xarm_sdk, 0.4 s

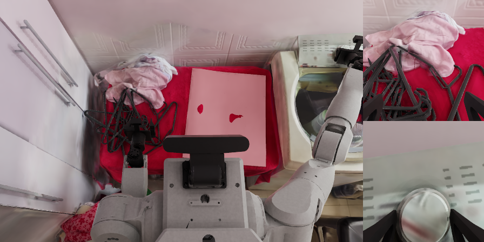R 786 -728 165, 83 -13 -55, -16 -99 -1, 59. L 440 246 133, 92 0 -39, 0 -100 0, 89. Camera -14 39 1339, 35 2 -94, 0 -100 -2
right.set_servo_cartesian([785.6, -727.5, 164.9, -178.5, -56.8, -10.5])
right.set_gripper_position(561)
left.set_servo_cartesian([440.2, 246.0, 132.8, 179.4, -67.2, 0.6])
left.set_gripper_position(843)

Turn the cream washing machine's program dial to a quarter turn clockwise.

right.set_servo_cartesian([783.6, -733.7, 164.2, -188.1, -56.2, 10.1])
right.set_gripper_position(850)
left.set_servo_cartesian([440.2, 246.0, 133.0, 179.4, -67.2, 0.6])
